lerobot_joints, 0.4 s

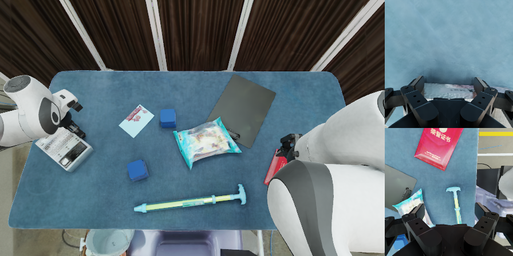R joints 1 -41 0 -154 0 113 44, 328 -248 314, -1 0 -100, -100 -2 1, 85. L joints 22 31 0 -121 2 151 10, 524 471 21, -2 1 -100, -56 -83 0, 85. Camera 223 -23 831, 38 1 -92, 5 -100 1
{"right_j1.pos": 0.9, "right_j2.pos": -40.9, "right_j3.pos": -0.5, "right_j4.pos": -154.0, "right_j5.pos": -0.2, "right_j6.pos": 112.9, "right_j7.pos": 44.3, "right_grip.pos": 100, "left_j1.pos": 22.2, "left_j2.pos": 31.3, "left_j3.pos": 0.4, "left_j4.pos": -121.3, "left_j5.pos": 1.6, "left_j6.pos": 151.5, "left_j7.pos": 9.9, "left_grip.pos": 100}

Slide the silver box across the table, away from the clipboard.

{"right_j1.pos": 0.9, "right_j2.pos": -40.9, "right_j3.pos": -0.5, "right_j4.pos": -154.0, "right_j5.pos": -0.2, "right_j6.pos": 112.9, "right_j7.pos": 44.3, "right_grip.pos": 100, "left_j1.pos": 25.6, "left_j2.pos": 26.3, "left_j3.pos": 3.8, "left_j4.pos": -130.1, "left_j5.pos": -4.8, "left_j6.pos": 156.3, "left_j7.pos": 2.4, "left_grip.pos": 100}
